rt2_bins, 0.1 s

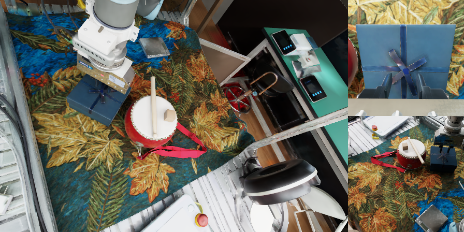R 455 -178 109, 0 0 -100, -71 -71 0, 35. Camera 772 -317 668, -24 50 -83, 38 84 40

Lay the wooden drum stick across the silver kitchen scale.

0 128 128 129 128 128 128 173
